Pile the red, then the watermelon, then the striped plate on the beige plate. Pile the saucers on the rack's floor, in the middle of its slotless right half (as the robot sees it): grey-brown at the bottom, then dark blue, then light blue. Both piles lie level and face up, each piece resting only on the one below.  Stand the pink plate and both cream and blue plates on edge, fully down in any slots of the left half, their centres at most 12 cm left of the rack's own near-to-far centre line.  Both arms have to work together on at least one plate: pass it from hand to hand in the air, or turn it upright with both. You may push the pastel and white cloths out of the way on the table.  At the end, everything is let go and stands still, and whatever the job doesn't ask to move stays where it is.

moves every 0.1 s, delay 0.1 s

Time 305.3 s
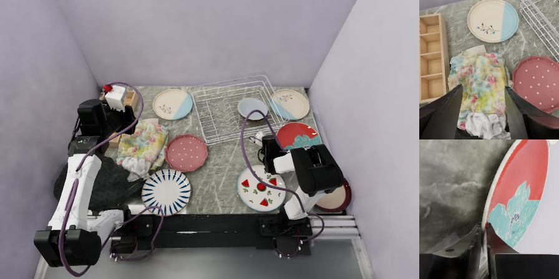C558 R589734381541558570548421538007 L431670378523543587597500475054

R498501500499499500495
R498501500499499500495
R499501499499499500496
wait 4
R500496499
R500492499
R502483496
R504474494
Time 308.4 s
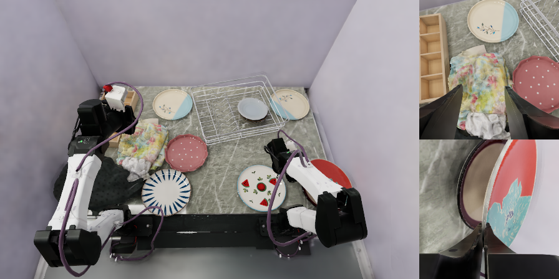C558 R600717339571566523568427500005 L431670378523543587597500475054

R518479503505503480496
R518481502504502480497
R518483501503502480497
R518485500502501480496
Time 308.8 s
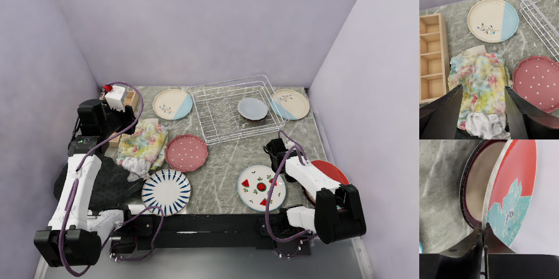C558 R600719339571566523568427497005 L431670378523543587597500475054

R518485500502501480497
R518484501502501480497
R518481502502501480497
R518479502502501480496
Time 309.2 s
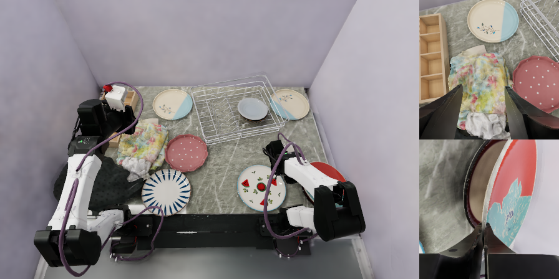C558 R600721339572566522568427497005 L431670378523543587597500475054

R518477501502501480496
R518476500502501480496
R519476500502501480496
R519476500501501480497
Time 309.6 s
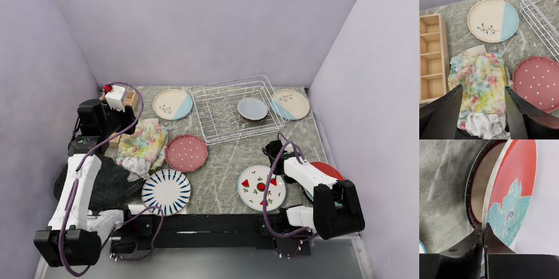C558 R600722340572566523568427496005 L431670378523543587597500475054

R518477500501501480496
R517478500501500481497
R515479500502500483497
R513481501502501486496
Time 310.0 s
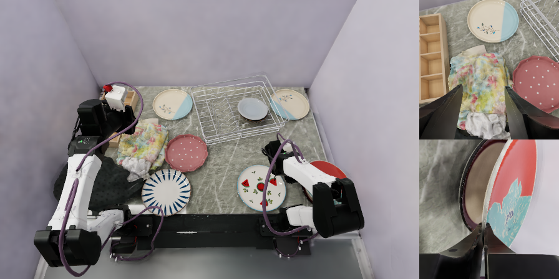C558 R602720340575562522564423497005 L431670378523543587597500475054

R512483500502501488496
R510485500502501490496
R508488500501500492496
R506490500501500494496
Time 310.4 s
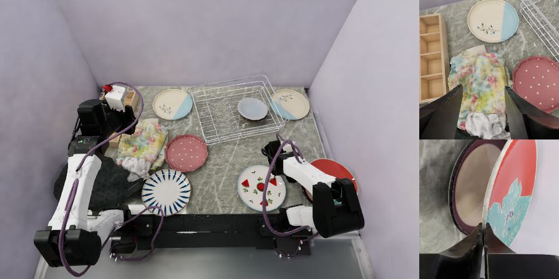C558 R603718340579556523558419496005 L431670378523543587597500475054

R504493500501500496496
R504493500501500496496
R504493500501500496496
R504494500500500496496
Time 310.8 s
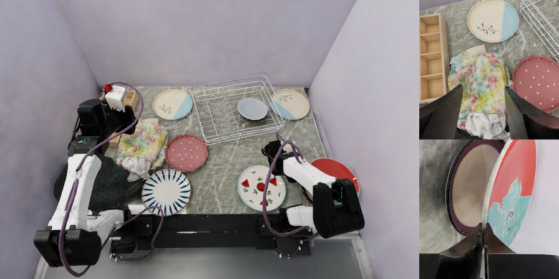C558 R604717340580555523558419495005 L431670378523543587597500475054

R504495499500500496496
R504495499500500496496
R504495499500500496496
R504495499500500496496
R504495499499500496496
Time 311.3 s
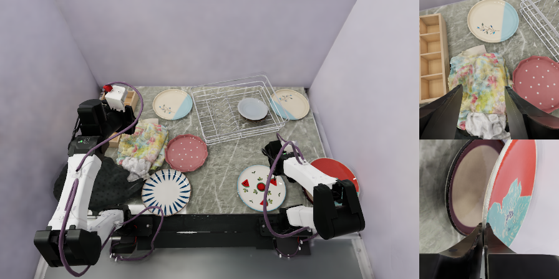C558 R604717340580555524558419495005 L431670378523543587597500475054

R504496499499500496496
R504496499499500496496
R504496499499500496496
R504496499499500496496
R504495500500500496496
R503502499500500496496
R503508499500500497496
R503514499501501497496
R503518500
R503521500502502499496
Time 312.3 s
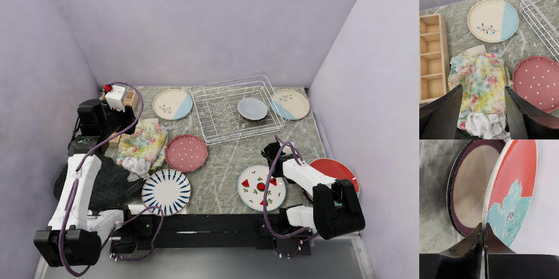C558 R604719340580554525557418497005 L431670378523543587597500475054

R503522498
R502519498501503500496
R502518497501504501497
R502517497500504501497
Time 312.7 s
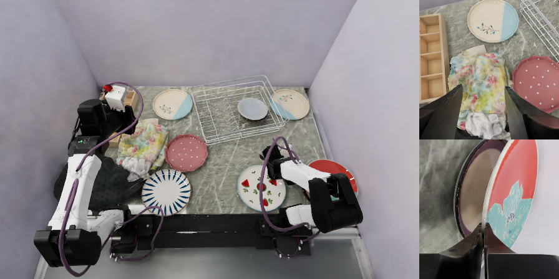C558 R604723340581552526555417497004 L431670378523543587597500475054

R502518496501504502496
R502517495501504502496
R502517494501504502496
R502517494501504502496
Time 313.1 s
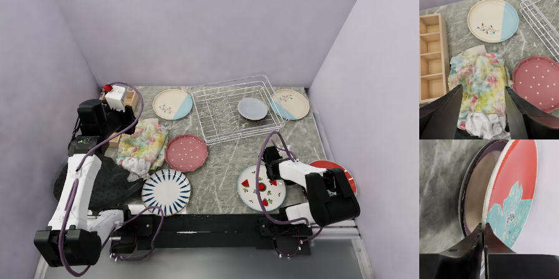C558 R604725341581551527554416497005 L431670378523543587597500475054

R502515493500504503496
R502513493500504503496
R501511493500504503496
R501511493500504503496
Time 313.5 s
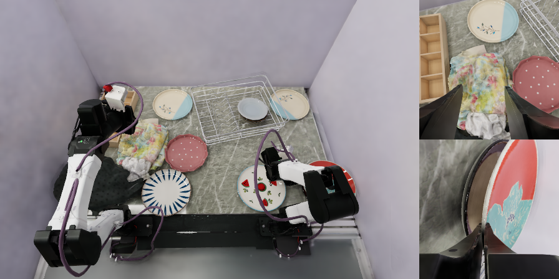C558 R604727341582551527554416496005 L431670378523543587597500475054

R501511493499504503517
R501511493499504503516
R501511493499504503514
R497515495500503507500
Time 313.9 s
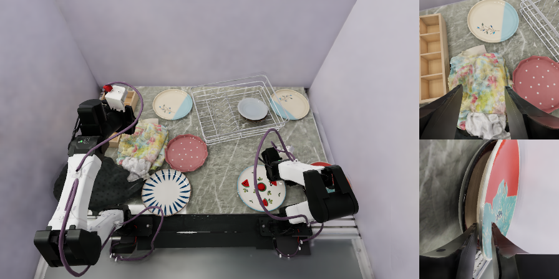C558 R605726340584548526550414496019 L431670378523543587597500475054

R496515496501503508500
R495513497502502508500
R494512500502502508500
R493510501502501507500
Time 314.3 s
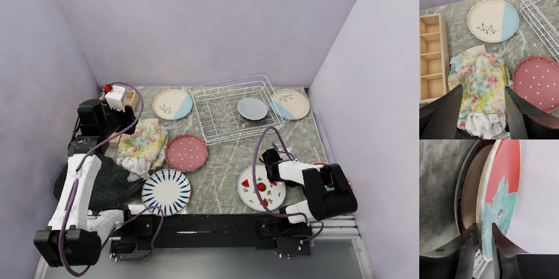C558 R606727339585548523550413496020 L431670378523543587597500475054

R493509502501500507500
R494507502501499506500
R495504503501499505500
R497502503500499503500
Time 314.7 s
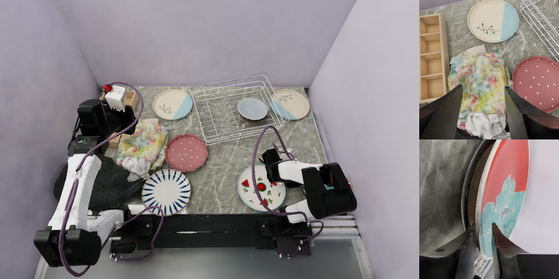C558 R605729338583551523554416495020 L431670378523543587597500475054

R498500503
R499498503
R500498503
R500497503
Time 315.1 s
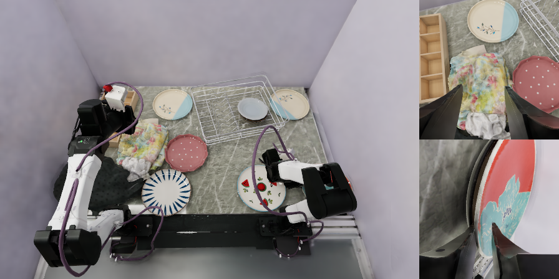C558 R605730338581553523556417496020 L431670378523543587597500475054

R500497502
R500497503
R500498502
R500498502
R500499502
R500499502
R500499502
R500499502
R500499502
R500499502
R500499501
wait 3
R498497501
R495496501
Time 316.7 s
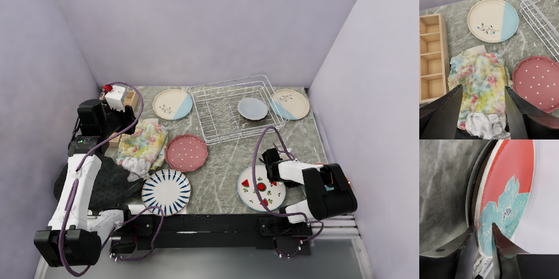C558 R605729339581553523556417495020 L431670378523543587597500475054

R491492501
R487491499
R483487496
R481484494
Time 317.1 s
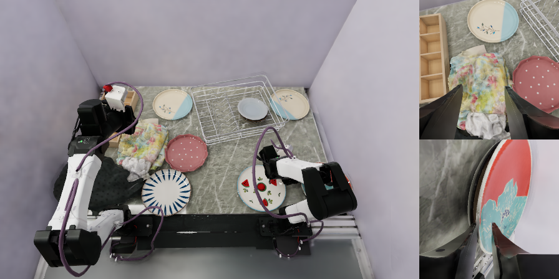C558 R601727342581553526556418494020 L431670378523543587597500475054

R476482490498499500500
R473483484498496501500
R467488477497494502500
R464491474496494503500
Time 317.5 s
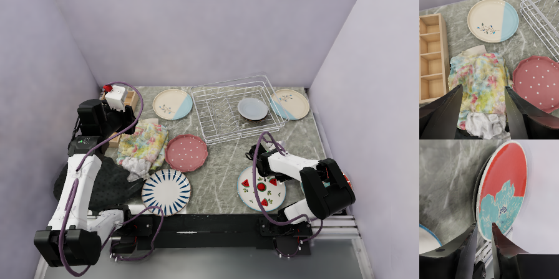C558 R592721344579553531557418497020 L431670378523543587597500475054

R464493474497495505500
R463499471496497505506
R464503468494498505506
R466506467493499504500
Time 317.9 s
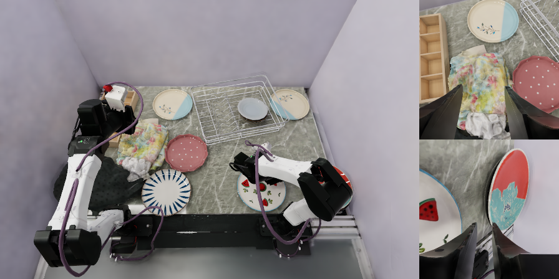C558 R579717341572554543559419503023 L431670378523543587597500475054

R466505467493499503500
R466504467494500503500
R468504468494500502500
R468503468494500501506
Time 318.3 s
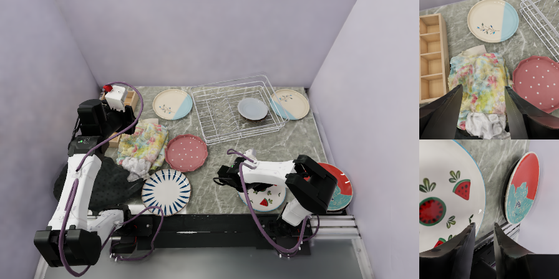C558 R564718336565558549562422510025 L431670378523543587597500475054

R469502469494500500506
R471501470494500499500
R471501472494499498500
R471500474494498497500
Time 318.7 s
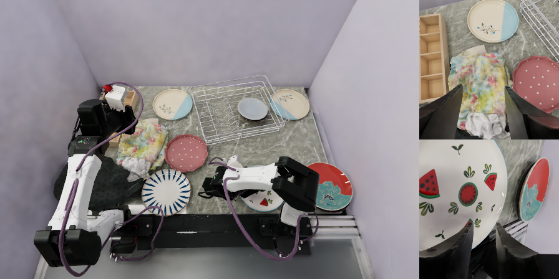C558 R550719332559561554564424516030 L431670378523543587597500475054

R472500476495498497500
R471502478495497496500
R472505479495497495500
R473506480496496495500
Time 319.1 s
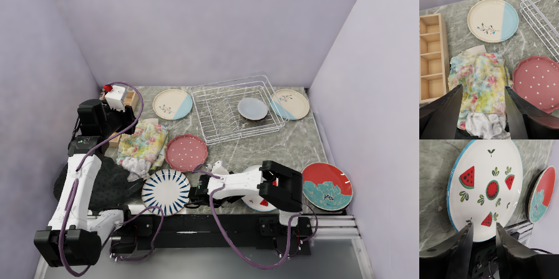C558 R536719329552562558564426522030 L431670378523543587597500475054

R477509481496497494500
R483510481497497494500
R492508484497499494500
R507509489497501494500
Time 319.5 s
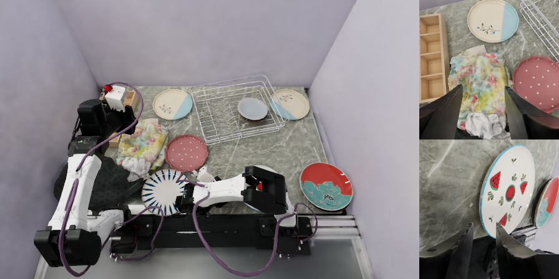C558 R524723326548562562561426527030 L431670378523543587597500475054

R517509493497503495500
R521510495497504495500
R523511496497504495500
R522510497497503496500
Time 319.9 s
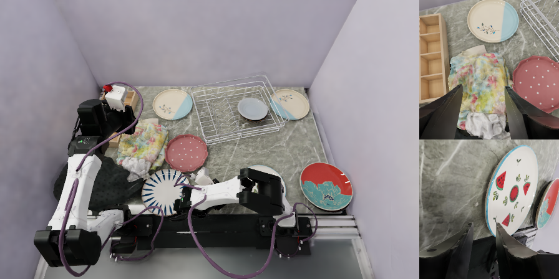C558 R524724325548561563560425528030 L431670378523543587597500475054

R521510497497503496500
R520509497497503497500
R519508497497502497500
R519507497497502497500
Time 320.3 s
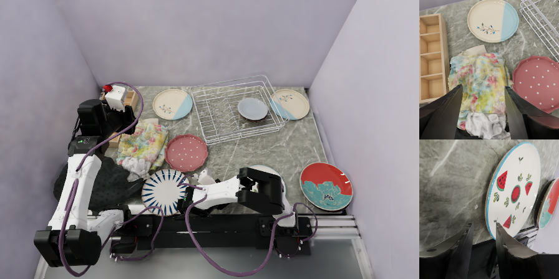C558 R527727326549561562560425527030 L431670378523543587597500475054

R517504497497502497500
R515501496498502497500
R513499496498502497500
R514499495498502497500
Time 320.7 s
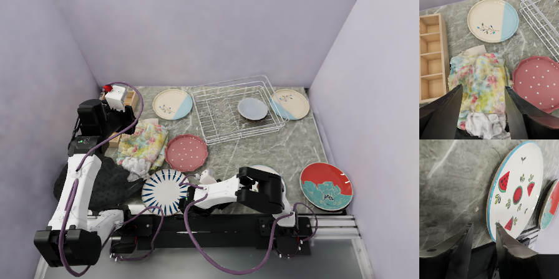C558 R528729326549562562560425527030 L431670378523543587597500475054

R514499495498502497500
R514499495498502497500
R512498495498502498500
R508498496
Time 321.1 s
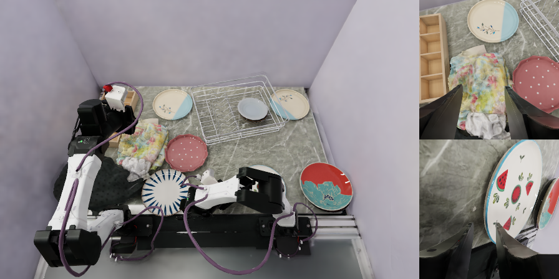C558 R530729326550561562558424528030 L431670378523543587597500475054

R504498497
R503499497
R503500497
R503500498
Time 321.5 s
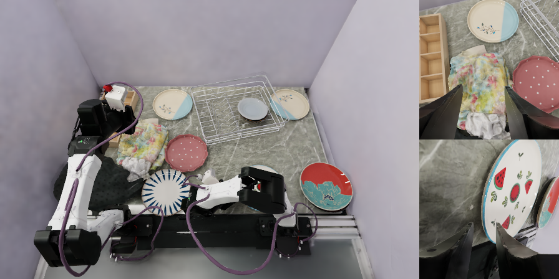C558 R530729326550562561559424528030 L431670378523543587597500475054

R503499498
R502499499
hold
hold
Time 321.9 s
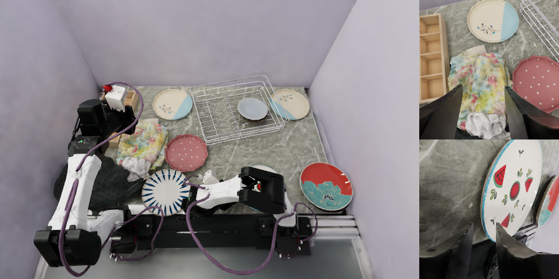C558 R531729325551562560559424528030 L431670378523543587597500475054

hold
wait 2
R500504501
R501508501
R505511503
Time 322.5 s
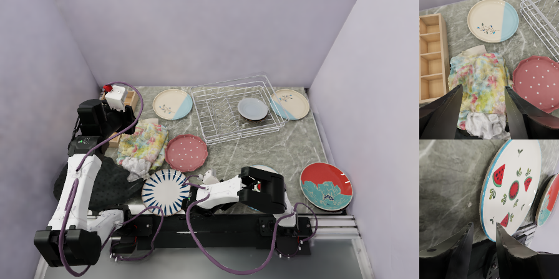C558 R531728325552561560558424528030 L431670378523543587597500475054

R506514504
R503513505
R500512506
R498512506500498503500
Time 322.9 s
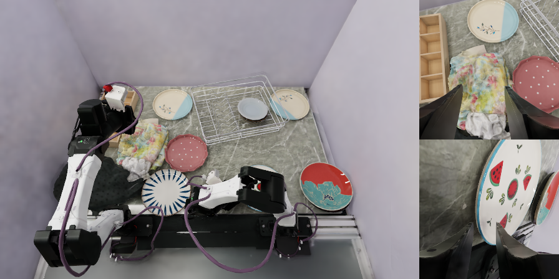C558 R535730325554561559557423527030 L431670378523543587597500475054

R500512506500498503500
R498509506500498503500
R497509506501498503500
R497508507501497503500
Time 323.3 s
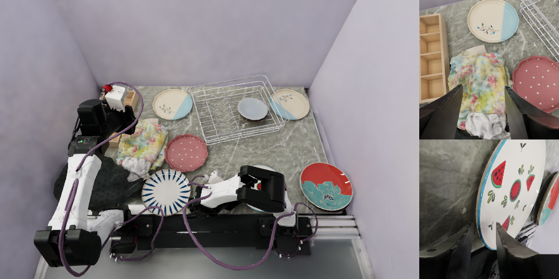C558 R537733326554561558558423527030 L431670378523543587597500475054

R497507506501497502500
R496506506501497502500
R493504506501497503500
R493503506501497503500
